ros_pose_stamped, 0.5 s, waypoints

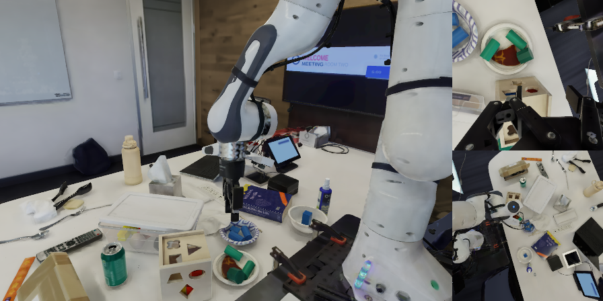R 353 115 234, -18 14 -97, -85 48 23, 67. Camera -98 565 661, 69 -64 -34, -67 -74 2
pose: {position: {x: 0.3534, y: 0.1145, z: 0.2343}, orientation: {x: 0.500, y: -0.858, z: -0.107, w: 0.044}}
gripper: {position: 0.0668}

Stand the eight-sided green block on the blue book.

pose: {position: {x: 0.3432, y: 0.1121, z: 0.0812}, orientation: {x: 0.681, y: -0.713, z: -0.121, w: 0.114}}
gripper: {position: 0.0664}
